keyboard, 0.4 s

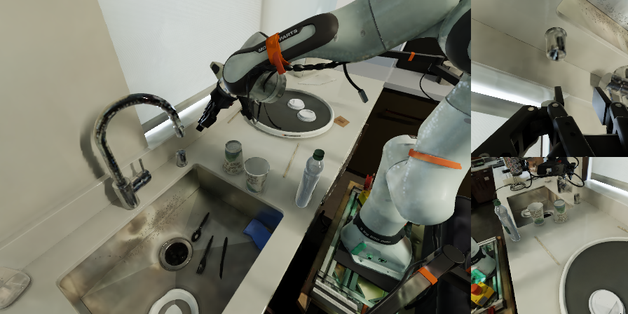R -119 449 643, -60 80 2, -4 -1 -100, 36. Camera 824, 0 68 73, 100 0 0

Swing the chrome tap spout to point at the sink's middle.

> a35 r26 w8 k1 q15 j5 x1
